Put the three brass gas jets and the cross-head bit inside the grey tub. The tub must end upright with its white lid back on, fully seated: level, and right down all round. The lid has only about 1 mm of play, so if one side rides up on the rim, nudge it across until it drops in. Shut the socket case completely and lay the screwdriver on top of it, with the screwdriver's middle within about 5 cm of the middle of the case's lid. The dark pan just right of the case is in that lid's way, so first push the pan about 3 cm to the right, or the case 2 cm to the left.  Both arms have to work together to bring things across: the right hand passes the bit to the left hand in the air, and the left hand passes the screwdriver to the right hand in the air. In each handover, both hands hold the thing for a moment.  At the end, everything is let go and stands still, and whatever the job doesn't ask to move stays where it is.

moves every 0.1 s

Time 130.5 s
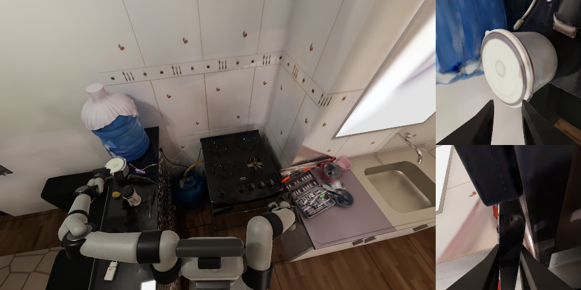C551 R611792387577505564476595521018e568704320 L341720389487563576512577438026e389653286

R499495494513500504500
R499493491516500505500
R501493490516501506500
R502493491516502507500
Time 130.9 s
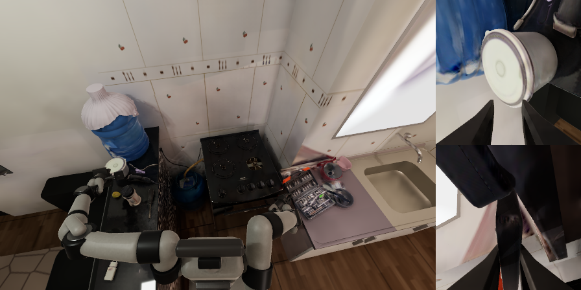C551 R610790385576498565469586540018e569706317 L341720389487563576512577438026e389653286

R502493491516502507500
R502493491515503507500e498504499
R503493491515503507500e496504500
R505492493515503507500
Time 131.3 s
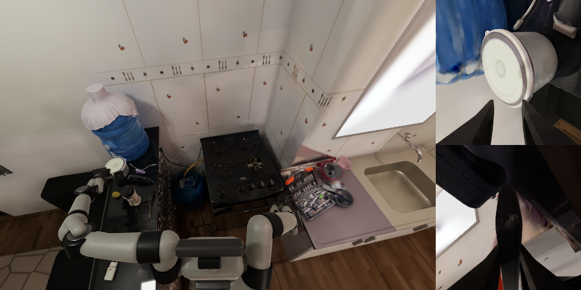C551 R610787382578493563460571558018e569708316 L341720389487563576512577438026e389653286

R504493493515503508500
R505493494515504508500
R503494495514504508500
R504495494514504508500
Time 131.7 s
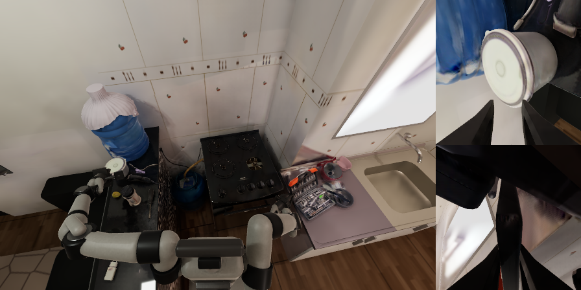C551 R611784381581490558455553572018e569710315 L341720389487563576512577438026e389653286

R504495494515504509500
R504497495509503505521e495504502
R504498497503502501521e495501503
R502498499500501499513
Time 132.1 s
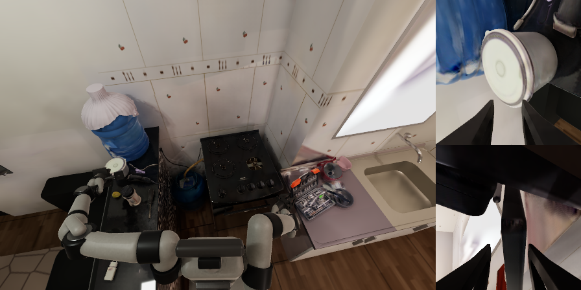C551 R612784379583490555454543578037e568712314 L341720389487563576512577438026e389653286

R501497501
hold
hold
hold
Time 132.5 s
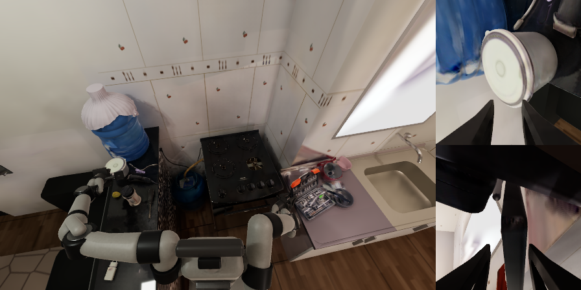C551 R612783379583489555454543578037e568711315 L341720389487563576512577438026e389653286

R500497503496503505500
R500494506491506510500
R498489511491506513500
R504484508492508512500
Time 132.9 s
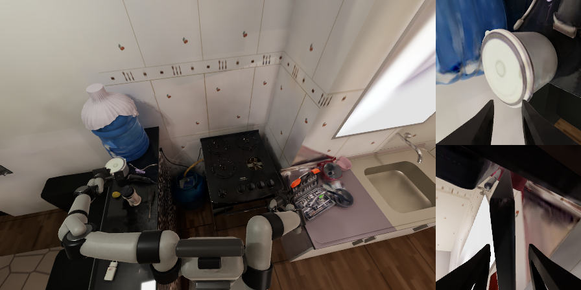C551 R610782381588508547455544578037e573701316 L341720389487563576512577438026e389653286

R504487506492508512500
R500488508492507513500
R500487509493507513500
R501487508493508513500
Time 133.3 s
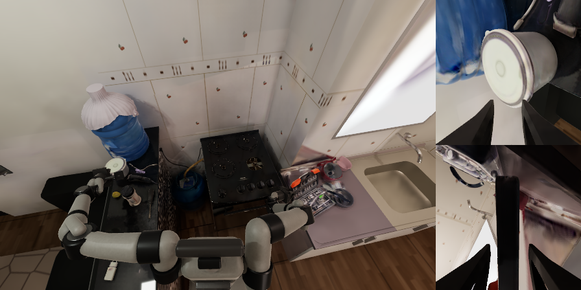C551 R611778383590529534456546577037e577689316 L341720389487563576512577438026e389653286

R500488508492508513500
R499488508493507513500
R498488508493507513500
R499489507492508513500
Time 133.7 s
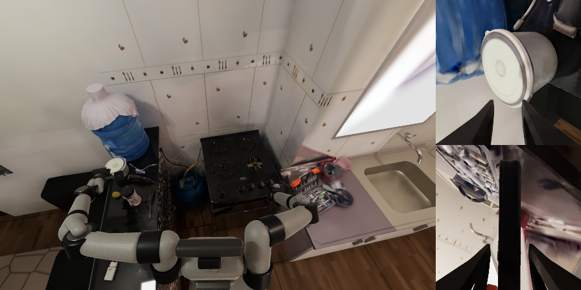C551 R610775384586546520457547577037e578682316 L341720389487563576512577438026e389653286

R499493506496504508494
R500496505500500503494
R501501500500500500489
R501502499500500500489
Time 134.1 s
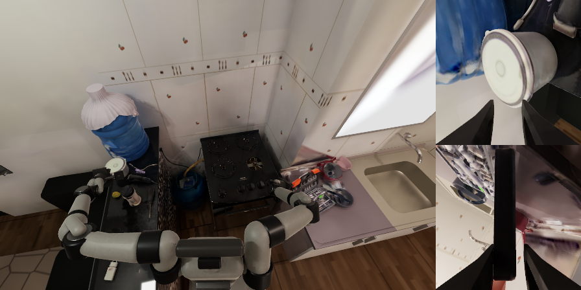C551 R609772387584553515457546577028e578680316 L341720389487563576512577438026e389653286

R501501499500500500489
R502501499500500500489
R501501499500500500490
R501501499500500500494
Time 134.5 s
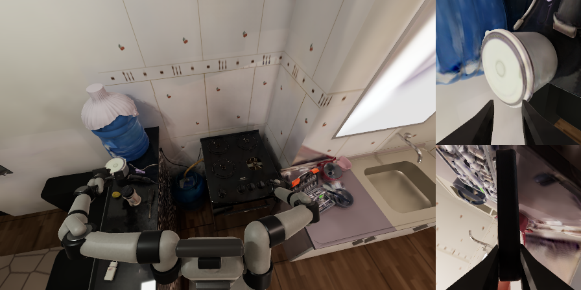C551 R609772387584553515457546577018e578680316 L341720389487563576512577438026e389653286

R501501499500500500494
R501501499500500500494
R501501499500500500504
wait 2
R500502499
R500502499
R501501499
R501502498
R500502499
R500501499
R500501499
R500502499
R500501499
R502497498505502503500
R503493498510503506500
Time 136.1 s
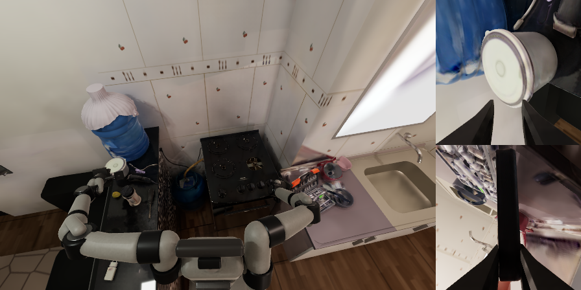C551 R610772386583553516457545578018e579680316 L341720389487563576512577438026e389653286

R505491497513504507500
R504491499514505507500
R502491500514505507500
R500491501514505507500
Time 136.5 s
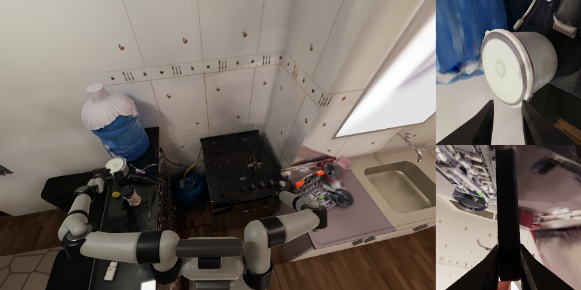C551 R612769384579557521459526587019e583677310 L341720389487563576512577438026e389653286

R499492502514504507500
R499492502515504507500
R498493502515504506500
R498493502515504506500
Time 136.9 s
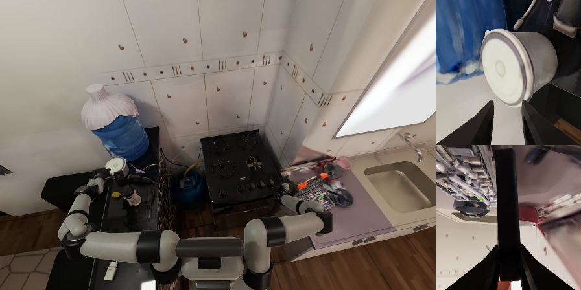C551 R614768383576559526463506593019e585676306 L341720389487563576512577438026e389653286

R499493502515504506500
R497494502515504506500
R497495502516504505500
R497496502516504505500
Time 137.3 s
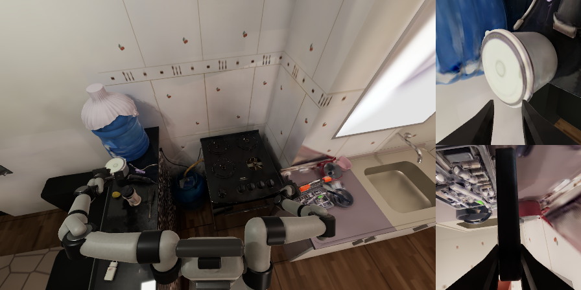C551 R615767381574558534471482594019e587678303 L341720389487563576512577438026e389653286

R496497502515503505500
R495498501515503505500
R494499501516503504500
R493500502516503504500
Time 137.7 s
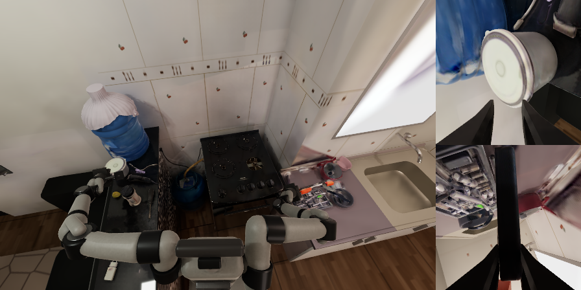C551 R616767379573555540477465591019e588681301 L341720389487563576512577438026e389653286

R492502502515502505500
R491504501515502505500
R491505500515502504500
R491507500515502504500
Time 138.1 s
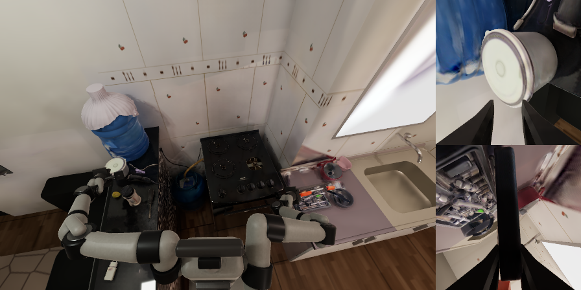C551 R616769377573548548484443581018e590688299 L341720389487563576512577438026e389653286

R490509500515502504500
R489509500515502504500
R490506501508501503518
R490503503502499502518
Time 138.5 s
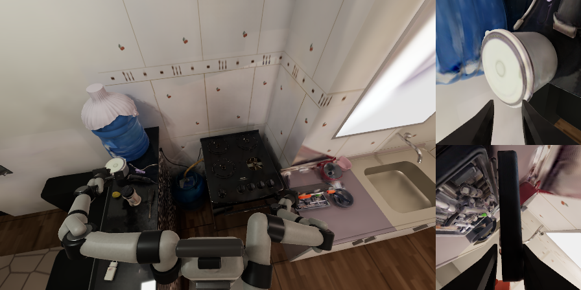C551 R615772376574542553488431572029e590695296 L341720389487563576512577438026e389653286

R493500505501499502512
R496499504
R495498504
R495498504
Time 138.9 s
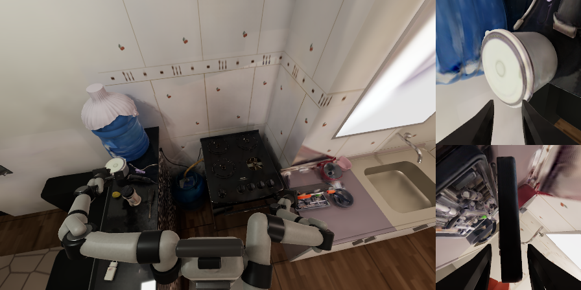C551 R614772377573543553488431571035e590695296 L341720389487563576512577438026e389653286

R497498504
R500502498498500500509
R501506492495500500509
R502509487493499500505
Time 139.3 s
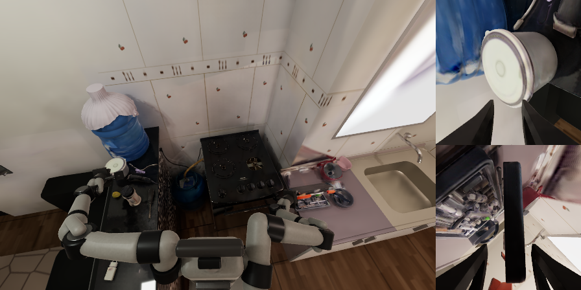C551 R612774375572546552489434574043e590694297 L341720389487563576512577438026e389653286

R504507489494499500500
R506505490493500499500
R506507487491500500500
R507510485490500500500
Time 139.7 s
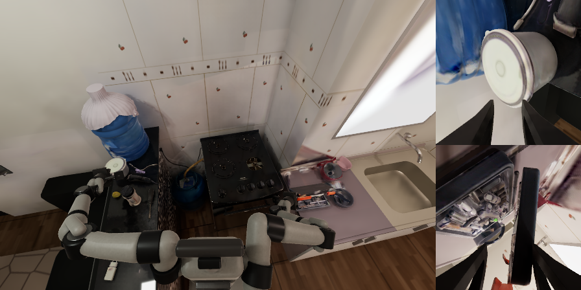C551 R612776373571551549488441579044e590692297 L341720389487563576512577438026e389653286

R507509486492501499500
R507509487492501499500
R506509489491500500500
R506507491491500500500
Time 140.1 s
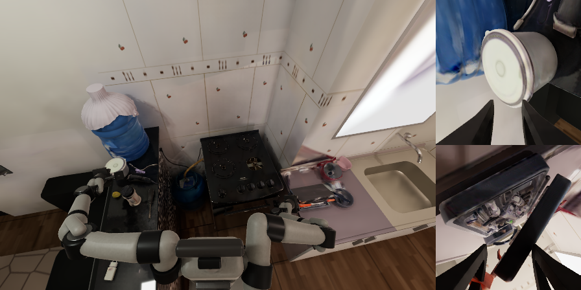C551 R614781368570557542488451586044e590690297 L341720389487563576512577438026e389653286

R506505493493500499500
R506505493494500499500
R504503495496500499500
R503504496496500499500
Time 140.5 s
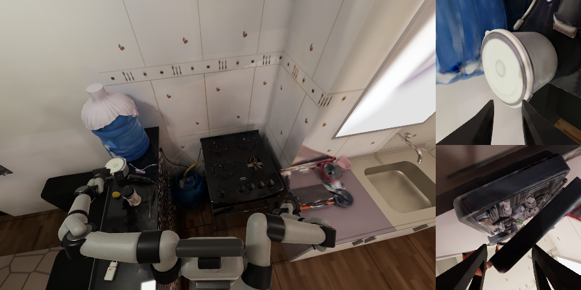C551 R615782365571559538488457590044e590689297 L341720389487563576512577438026e389653286

R504505496497500499500
R504505496497500499500
R501506496497500500500
R501507496496500500500
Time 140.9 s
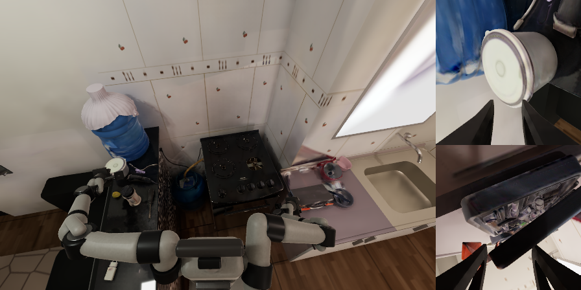C551 R616784364571560536488460591044e590689297 L341720389487563576512577438026e389653286

R502505497497500500500
R503504497498500500500
R503504497498500499500
R503505496497500499500
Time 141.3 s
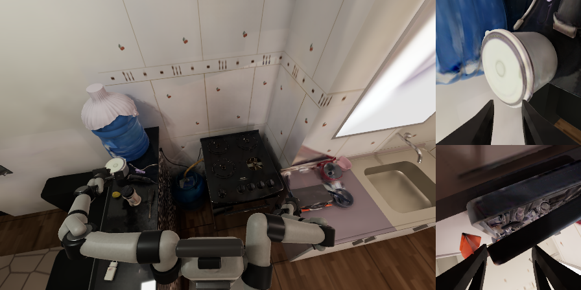C551 R617786363571562534487464592044e590690298 L341720389487563576512577438026e389653286

R501505496497500500500
R501504498
R502504499
R502504499
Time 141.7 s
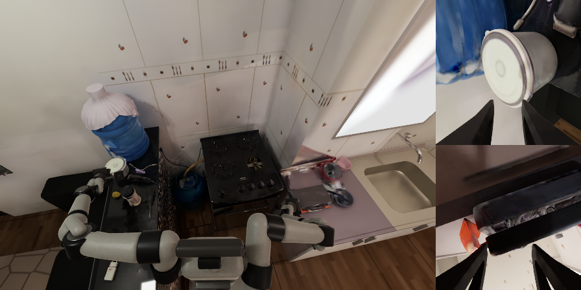C551 R617787363571562533487465593044e590690298 L341720389487563576512577438026e389653286

R501504498
R502505497
R502505498
R502503499
